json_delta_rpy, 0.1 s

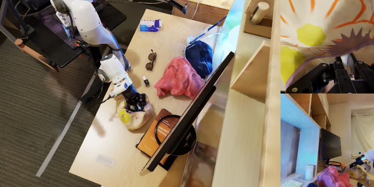R 792 -214 77, 79 -11 -61, 9 99 -5, 19. Camera 1074 -530 1138, -31 33 -89, 74 67 -1

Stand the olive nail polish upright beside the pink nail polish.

{"arm": {"grip": 0.12}}
